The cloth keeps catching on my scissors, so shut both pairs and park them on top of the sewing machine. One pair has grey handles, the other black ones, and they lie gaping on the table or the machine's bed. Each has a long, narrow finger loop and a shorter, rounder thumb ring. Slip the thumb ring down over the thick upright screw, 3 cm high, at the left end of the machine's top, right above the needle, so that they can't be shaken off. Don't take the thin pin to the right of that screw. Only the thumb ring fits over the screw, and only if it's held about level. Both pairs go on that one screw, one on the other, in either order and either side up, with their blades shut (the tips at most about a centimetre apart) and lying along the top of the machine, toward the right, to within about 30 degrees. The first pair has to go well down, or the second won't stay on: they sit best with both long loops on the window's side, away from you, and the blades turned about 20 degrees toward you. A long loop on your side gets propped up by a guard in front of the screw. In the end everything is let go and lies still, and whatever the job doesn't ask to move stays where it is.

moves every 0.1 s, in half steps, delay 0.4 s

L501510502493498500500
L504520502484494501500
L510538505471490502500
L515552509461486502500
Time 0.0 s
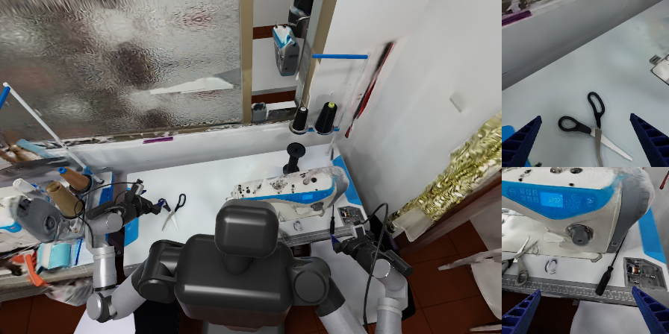C559 R596789349474557578595499532103e587734236 L395791389537558573589499455103e385762278

L519560511454484503500
L516566511451480505500
L518568512451478508500
L516568511452478510500
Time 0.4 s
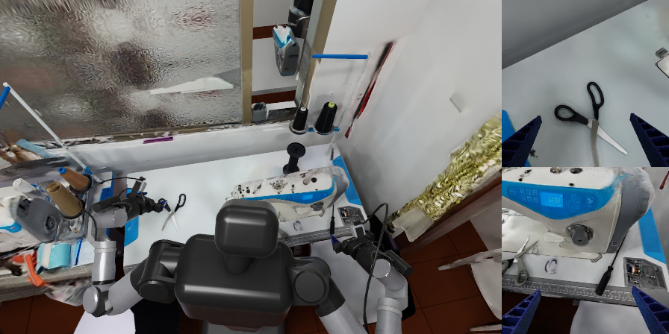C559 R596789349474557578595499532103e587734236 L396798390532569565593492463103e382759283

L516566511453476512500
L515566512454474513500
L515560512459474514500
L515558512462476515500
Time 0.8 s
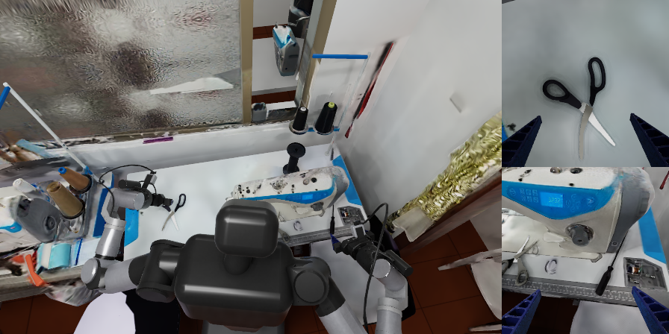C559 R596789349474557578595499532103e587734236 L399812392520590540598486484103e378756302

L513542509472482511500
L508526505481488507500e528486554
L501512502491494504500e507486526
L497504502
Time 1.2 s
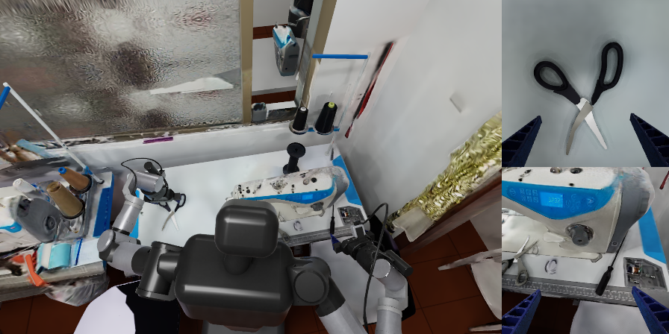C559 R596789349474557578595499532103e587734236 L401825393505599512600494507103e384756324

hold
hold
hold
L496514498
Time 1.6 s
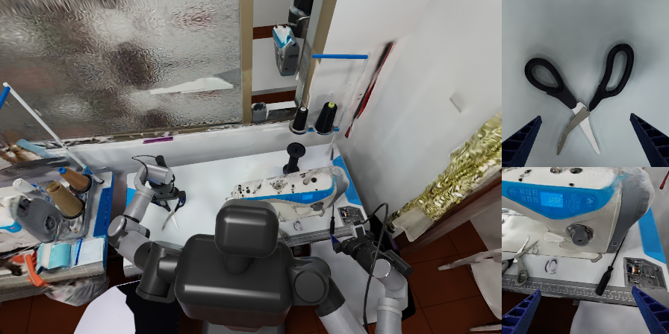C559 R596789349474557578595499532103e587734236 L403830394500600500599500514103e390756334

L497526495
L497538492
L498540494
L498538494
L498534494
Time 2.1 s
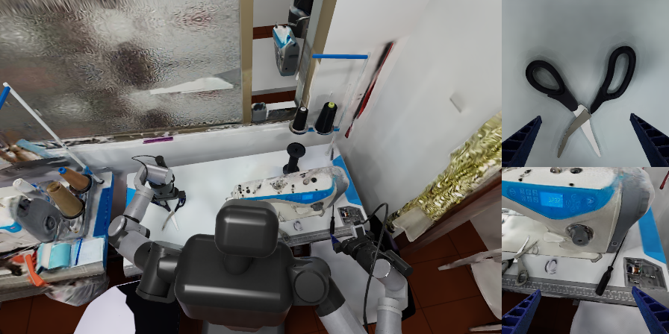C559 R596789349474557578595499532103e587734236 L403831395500600501599500514103e391756334

L500528496
L500522496
L501512497500500500460
L501506497500500500460
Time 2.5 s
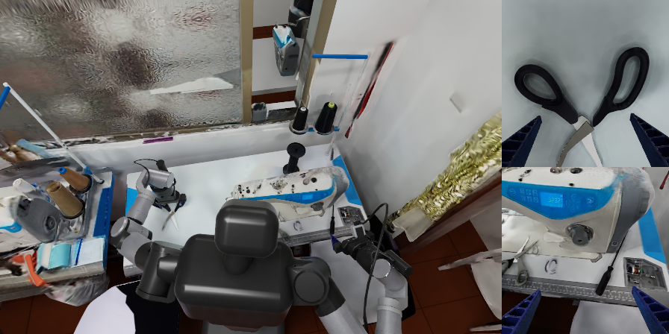C559 R596789349474557578595499532103e587734236 L402839394500600501599500514103e392758334

L501504497499500498460
L501502497497500499460e497494502
L502502496498500501460
L503504498500500500460
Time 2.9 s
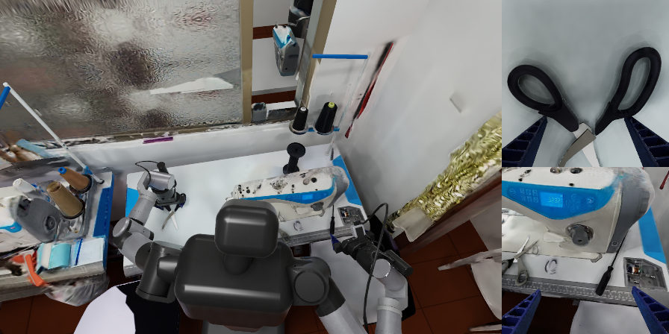C559 R596789349474557578595499532103e587734236 L402842394500600501599500514090e393759334

L502504496500502500460
L501502497500500500460
L501502497
L501502497
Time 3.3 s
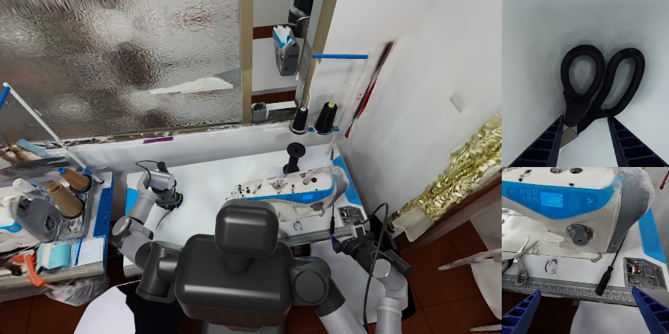C559 R596789349474557578595499532103e587734236 L402842394500600500599500515052e393759334

L501502497
L501502497
L501502497
L501502497
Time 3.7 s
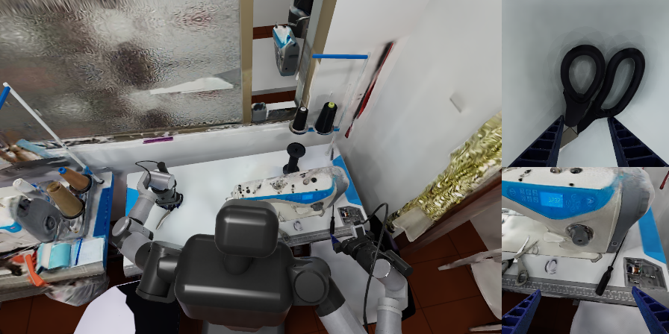C559 R596789349474557578595499532103e587734236 L402842394500600500599500514052e393759334

L501502497
L501502497
L501502497
L501502497
L501502497
L501502497
L501502497
L501502497499500498518
L501502497499500498518
L501502497500500500515
L498504497
L498504497
L498504497
L498504497
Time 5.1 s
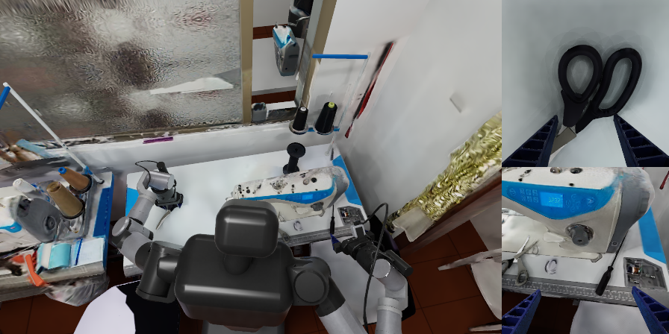C559 R596789349474557578595499532103e587734236 L403842394501600501599499514067e393759334

L496502498498508501500
L496500500498518501500
L496500505498524501500
L497498507500528500500
L498500508500528500500
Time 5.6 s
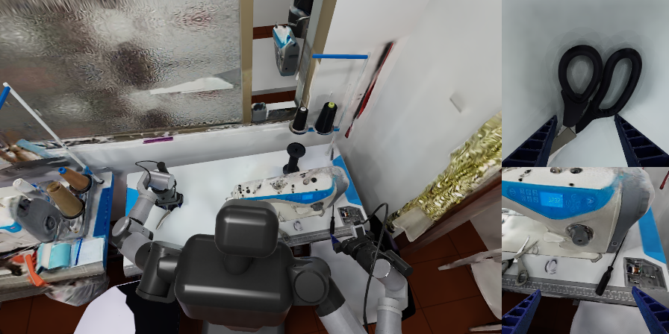C559 R596789349474557578595499532103e587734236 L402842394501600501599499513067e393759334

L498502508501528502500
L498502508500526500500
L500500500500500500500
L500500500500500500500
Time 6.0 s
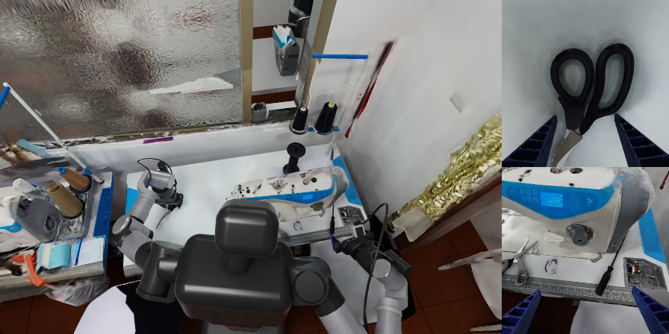C559 R596789349474557578595499532103e587734236 L402842395501600500600499494068e393758335

L499500503500508500500
hold
hold
hold
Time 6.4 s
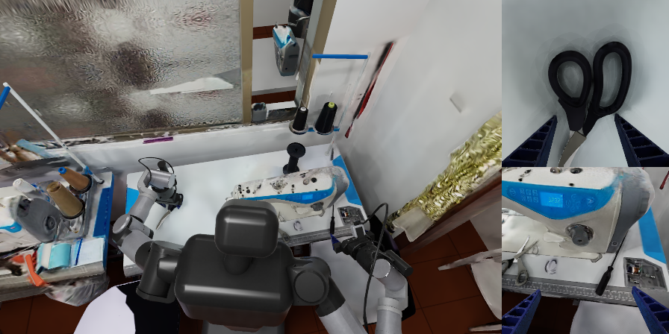C559 R596789349474557578595499532103e587734236 L401842395500600499599500487068e393757336

L499496503500502500500
L500494504
L501496509502510499500
L502496511503518501500
L500496507501510502460
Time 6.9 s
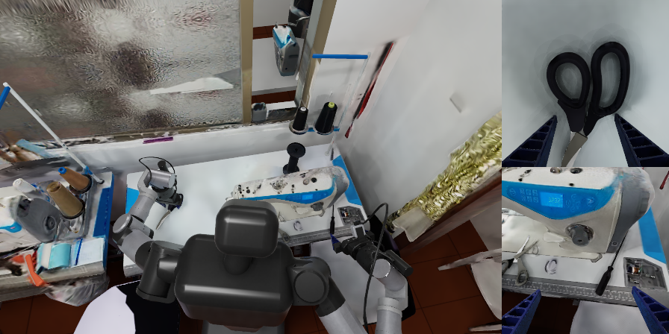C559 R596789349474557578595499532103e587734236 L401842395500600499599500484068e393757336

L502496506500502500460
L500496504500500500460
L501498502500500500460
L501498502502502499460
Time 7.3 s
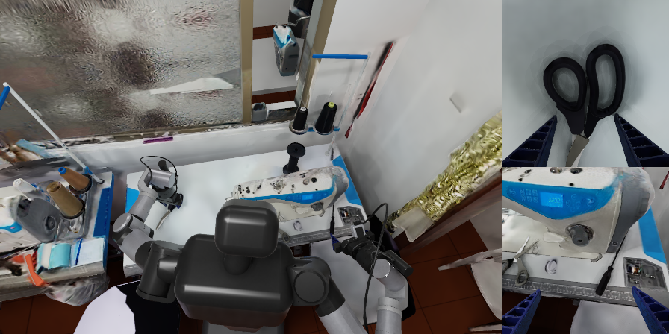C559 R596789349474557578595499532103e587734236 L402842396500600500597500477061e393757337

L501498502502502499460
L501482502
L501466502
L498458504
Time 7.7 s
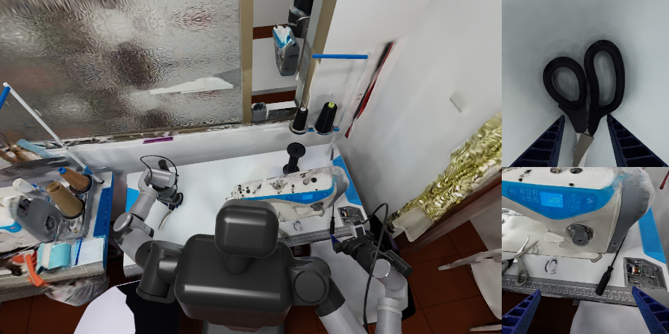C559 R596789349474557578595499532103e587734236 L402842396500600500597500477050e393757337

L498460501
L499476503
L501492502
hold
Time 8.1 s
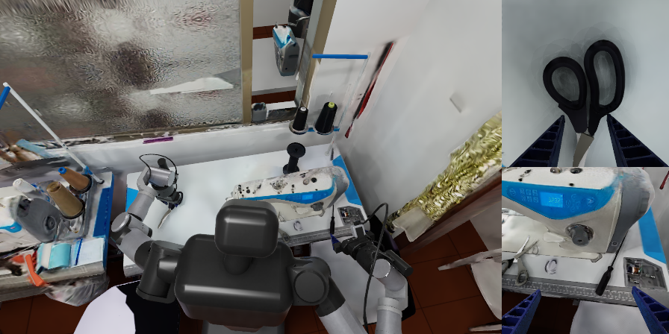C559 R596789349474557578595499532103e587734236 L402838396500600500597500476050e392756337

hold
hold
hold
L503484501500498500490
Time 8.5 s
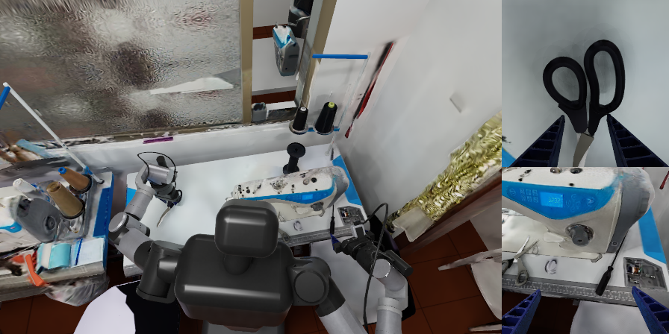C559 R596789349474557578595499532103e587734236 L402834396500600500597500476050e391754336

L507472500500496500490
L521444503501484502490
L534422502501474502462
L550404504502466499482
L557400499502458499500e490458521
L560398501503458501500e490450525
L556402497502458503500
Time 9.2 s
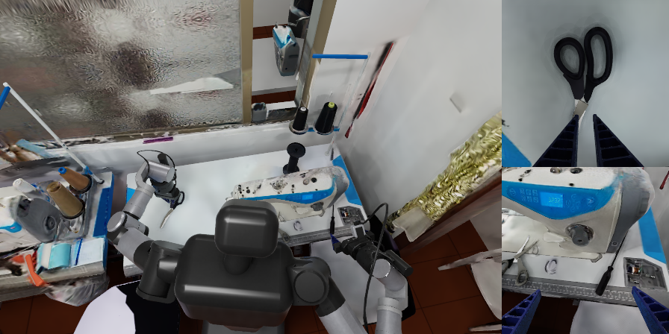C559 R596789349474557578595499532103e587734236 L405825396500600499599500486011e390752337

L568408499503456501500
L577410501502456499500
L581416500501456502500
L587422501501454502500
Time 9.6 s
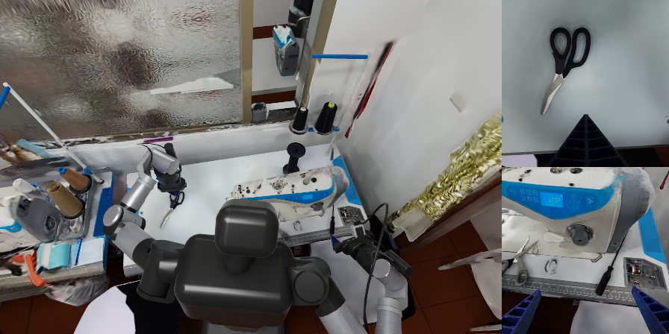C559 R596789349474557578595499532103e587734236 L414807395500600499599500515000e389745341

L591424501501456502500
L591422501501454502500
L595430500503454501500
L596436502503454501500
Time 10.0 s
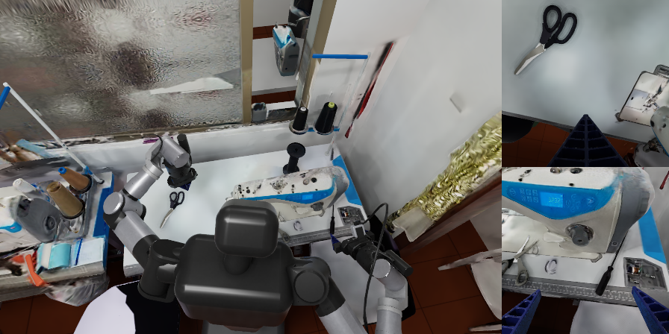C559 R596789349474557578595499532103e587734236 L433787394500600499585500553000e392733349

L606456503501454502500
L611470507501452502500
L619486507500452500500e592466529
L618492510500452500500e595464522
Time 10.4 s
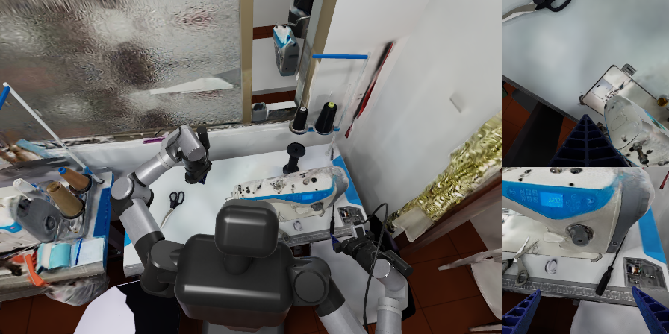C559 R596789349474557578595499532103e587734236 L452772394500600500560500580000e403721358

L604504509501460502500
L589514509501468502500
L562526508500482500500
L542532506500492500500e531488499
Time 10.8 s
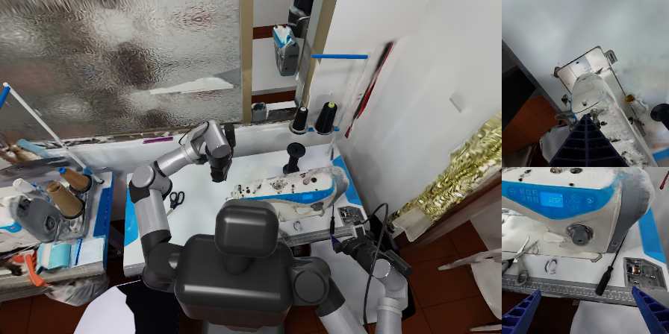C559 R596789349474557578595499532103e587734236 L476767395500600500527500596000e420714365

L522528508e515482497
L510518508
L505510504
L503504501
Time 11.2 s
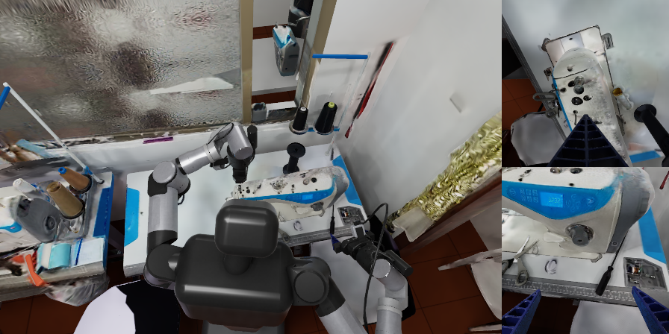C559 R596789349474557578595499532103e587734236 L493770396500600500508500600000e435713367

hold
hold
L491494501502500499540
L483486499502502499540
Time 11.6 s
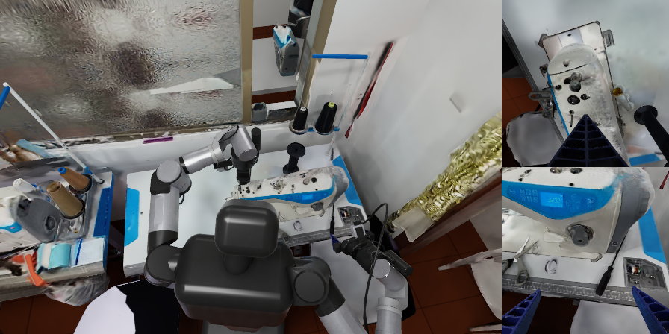C559 R596789349474557578595499532103e587734236 L495773396499600500507500600000e436711366

L459480496500510500540
L436480494498518501540e440472491
L413490494500528500540e418474487
L401498497503536501526
L394508495498540501510
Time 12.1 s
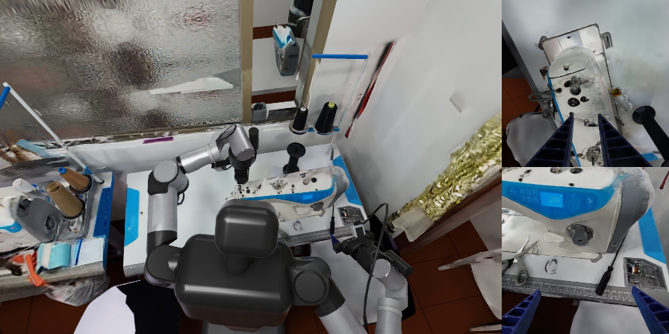C559 R596789349474557578595499532103e587734236 L492771396500600501509499600037e433710366

L394508495498542501500
L395518496500542500500
L400528496499544498500
L404548498498544501500e433504462
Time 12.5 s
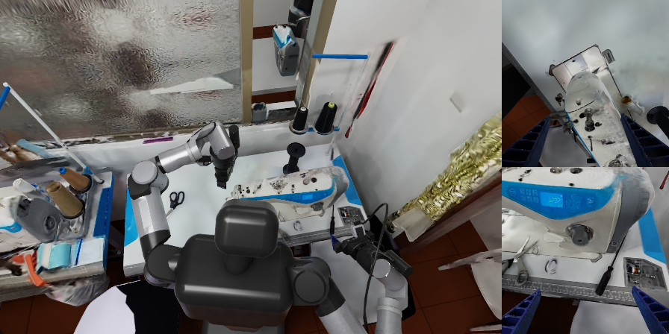C559 R596789349474557578595499532103e587734236 L474769396499600501531499595083e417707363

L406562499500544500500e441508464
L405574497498546501500
L406580499498546501500
L411580498498544501500
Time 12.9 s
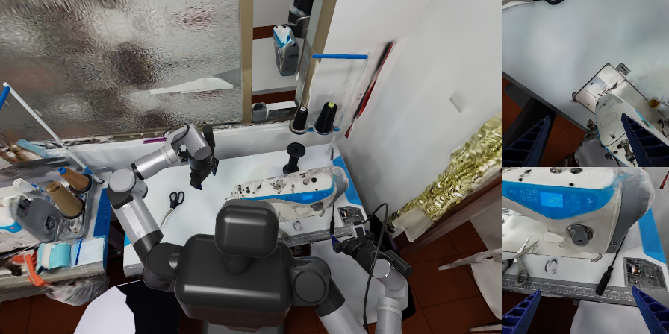C559 R596789349474557578595499532103e587734236 L452774395500600501561499579084e400708356

L408580498498544501500
L414586503498544501500
L421590506498542501500
L433596507498544501500
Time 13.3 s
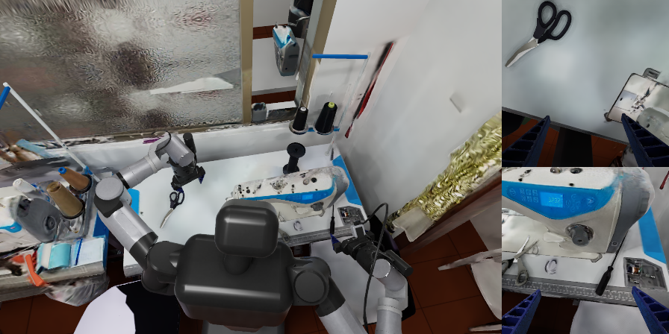C559 R596789349474557578595499532103e587734236 L433789396500600501585499552084e390712349

L440602510498544501500
L447600510497540499500e507562500
L449594509500536500500e510564501
L467568507500524500500
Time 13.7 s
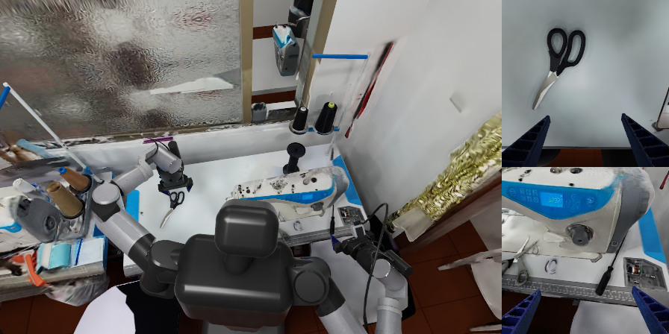C559 R596789349474557578595499532103e587734236 L416806397500600501598500519084e385718345

L477544505500516500500
L490520507500508500500
L493508500
hold
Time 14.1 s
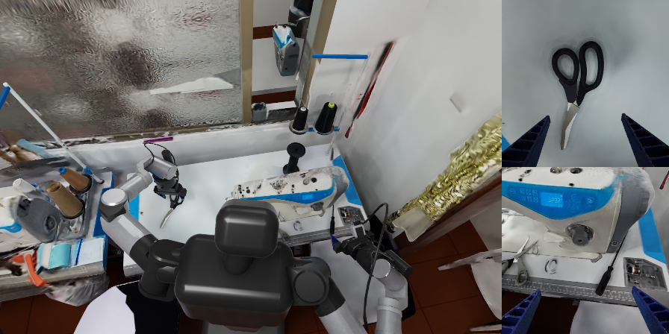C559 R596789349474557578595499532103e587734236 L406826399500600500599500489084e387729346

hold
hold
hold
L499514498500498500495
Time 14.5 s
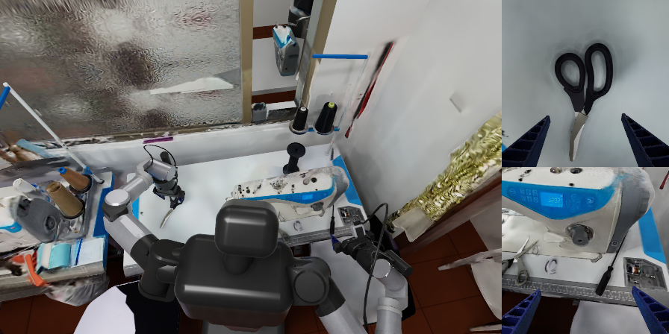C559 R596789349474557578595499532103e587734236 L404830400500600500599500484084e388732346

L499530498500494500495
L498542497500492500500
L498544497
L499538498
L499532498
L497522499
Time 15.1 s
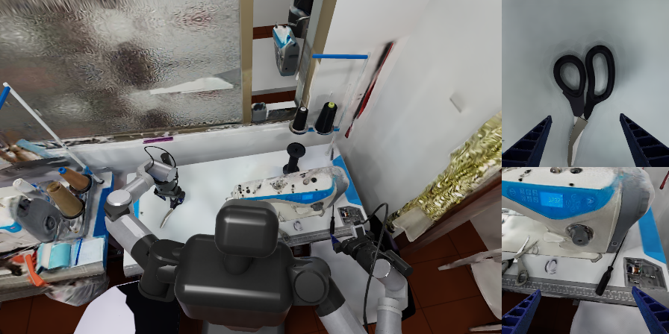C559 R596789349474557578595499532103e587734236 L404833400500600500599500487080e389734347

L496514498
L497508499500498500460
L500504500500498500460
L500502500500500500460
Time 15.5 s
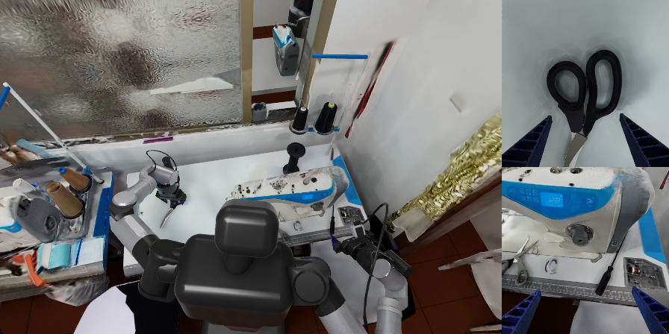C559 R596789349474557578595499532103e587734236 L404840400500600500599500488080e391738347

L500502500500500500460
L500502500500500500460
L500502500500500500460
L500486500
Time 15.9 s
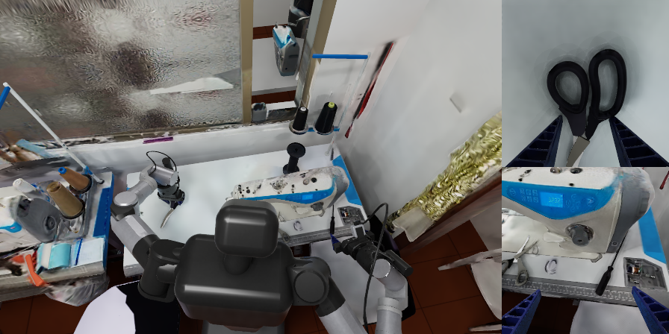C559 R596789349474557578595499532103e587734236 L404842400500600500599500489055e392739347

L500470500
L501458502
L504458502
L504474502
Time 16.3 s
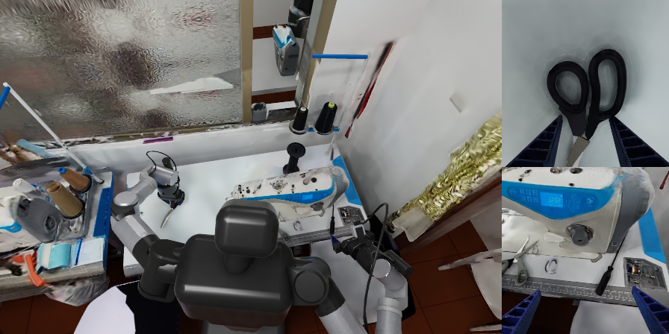C559 R596789349474557578595499532103e587734236 L404841400500600500599500489055e392738347

L504490502
L503498501
hold
hold
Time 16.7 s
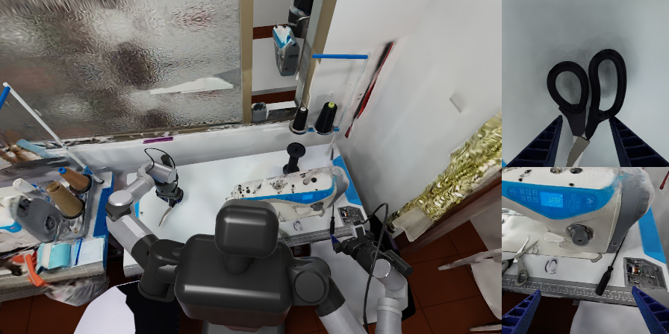C559 R596789349474557578595499532103e587734236 L404835399499600500599501489055e389734347

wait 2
L506488501500496500490
L510476501500490500490
L520454501502482499490
L528440499500474500490
L535426499500470500490
L539418498502468499490
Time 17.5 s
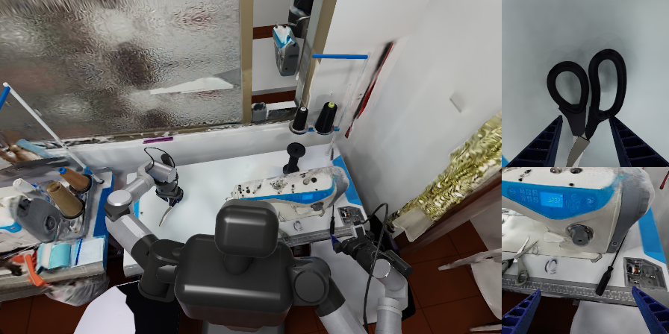C559 R596789349474557578595499532103e587734236 L404833399500600500600500491055e389733346

L538414499502466499490
L538416499502466499490
L542420502502468499490
L545422500500468500490e504484507
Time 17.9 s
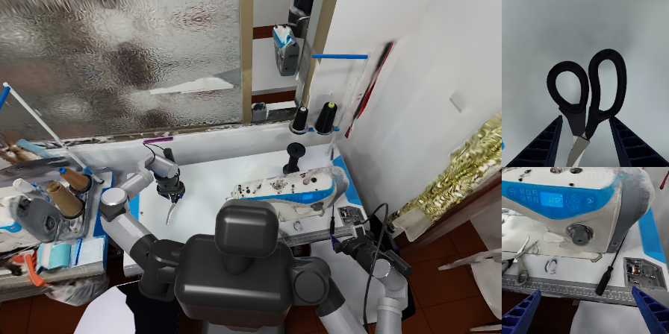C559 R596789349474557578595499532103e587734236 L410820399500600499599501513055e387727346

L554428499500466500490e511488510
L564434499502466499490
L568440499502468499490
L570442498502470499490
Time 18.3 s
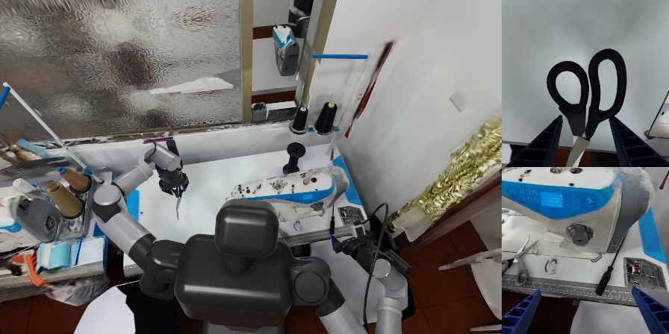C559 R596789349474557578595499532103e587734236 L418802398500600499592500539055e386719346

L572442497500468500490
L571442499500468500490
L571442499502468499490
L568442499503466501490
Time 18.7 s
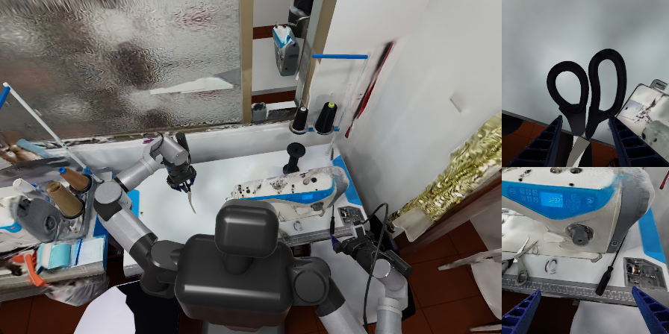C559 R596789349474557578595499532103e587734236 L430789397500600500579500562055e389716349

L573448498501468502490
L575452499500468500490e548462523
L572468501502468499490e548462519
L568480506503470501490
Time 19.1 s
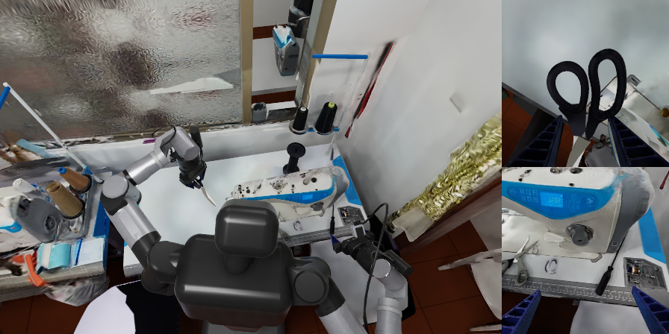C559 R596789349474557578595499532103e587734236 L444777396500600499560501580055e397712354

L553490501500480500490
L554494503500480500490
L563498505500474500490
L559498503500478500490e547478510
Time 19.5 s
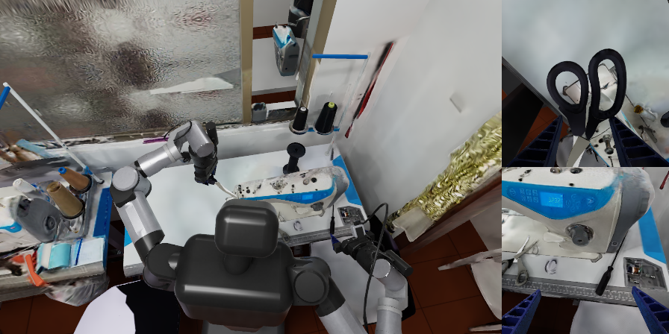C559 R596789349474557578595499532103e587734236 L460769396500600500538500592055e406707359

L558498505500476500490e548474507
L563500509501472502490
L557500504500480500490
L547506506500484500490
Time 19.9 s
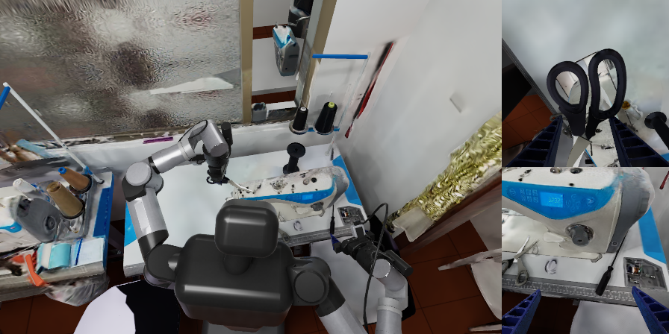C559 R596789349474557578595499532103e587734236 L471768396500600500524500597055e415706362

L545512507500486500490
L541512504500488500490
L522506505502492499490
L516510506e515490497
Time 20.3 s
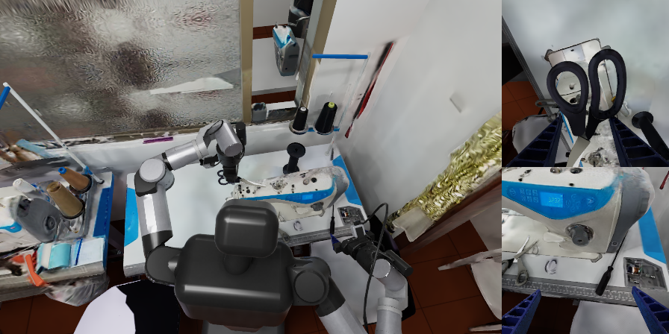C559 R596789349474557578595499532103e587734236 L483767397500600499508501600055e425703364

L515514505e518490498
L513514506501498502490
L512512504
L512510504
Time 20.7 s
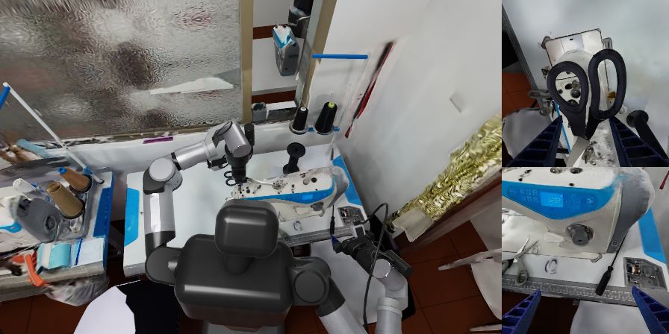C559 R596789349474557578595499532103e587734236 L491770397500600499499501600055e432703365

L508506505
L507508503
L507508503
L507510503
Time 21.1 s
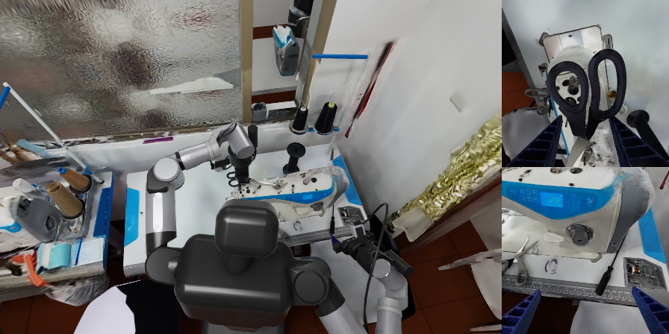C559 R596789349474557578595499532103e587734236 L494772398500600500499500600055e435703365

L505510504
L502508503
L501504502
hold
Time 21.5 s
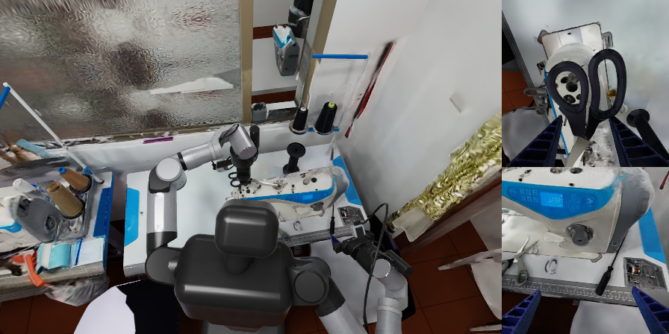C559 R596789349474557578595499532103e587734236 L495773398500600500499500600055e436703365

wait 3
L504506500
L509508499
L512512497503500501490
L509516496
L506522494
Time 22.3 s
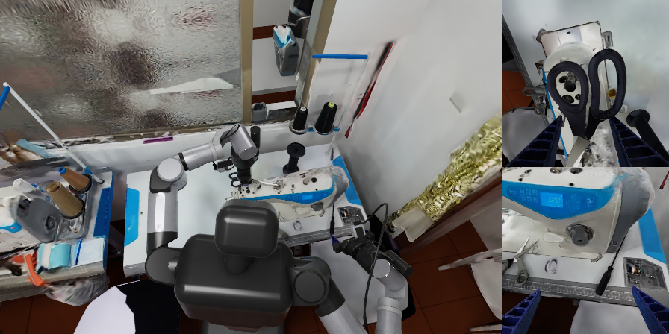C559 R596789349474557578595499532103e587734236 L496774398500600500498500600055e437704365

L502526496
L502526496
L502526496
L501522497
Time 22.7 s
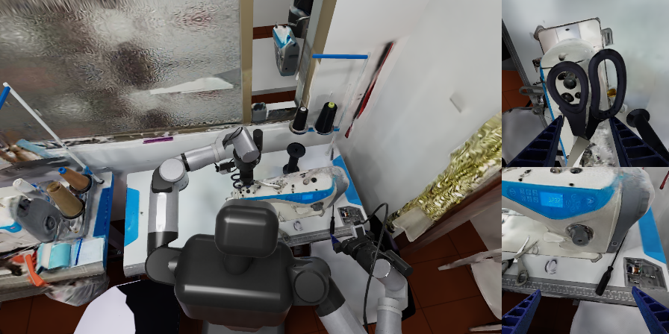C559 R596789349474557578595499532103e587734236 L498776398500600501498499600055e438705365

L501520497
L503514498
L502512496
L502506499
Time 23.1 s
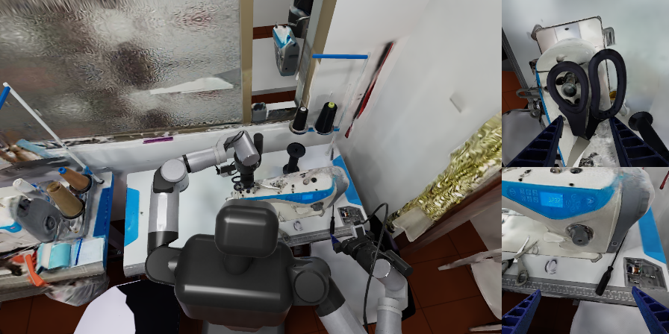C559 R596789349474557578595499532103e587734236 L498782398500600501498499600055e438707366

hold
hold
hold
hold
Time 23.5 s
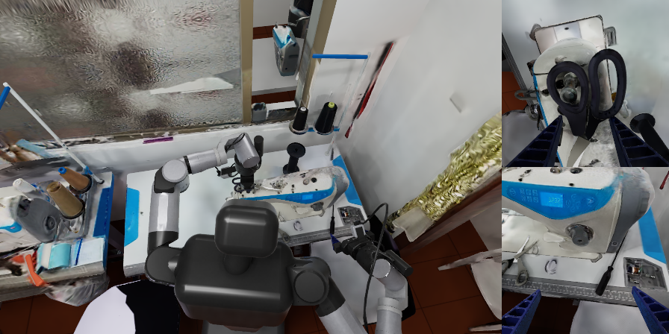C559 R596789349474557578595499532103e587734236 L498784397500600501498499600055e439708366

L500500500502500499514
L500500500502500499513
L499500498500500500511
hold
hold
